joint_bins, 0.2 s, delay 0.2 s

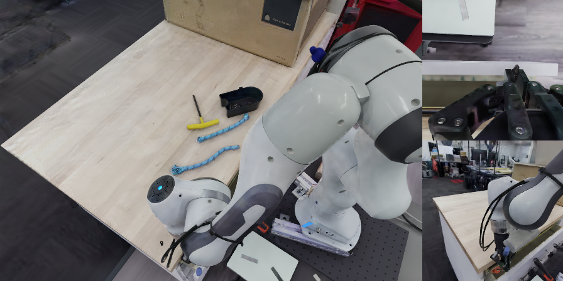R joints 55 8 -7 -142 21 135 29, 248 334 -5, -31 -1 -95, -2 100 0, 10. Camera 132 472 841, 32 -47 -82, -83 -56 0

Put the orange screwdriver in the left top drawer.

135 130 127 117 106 157 152 1
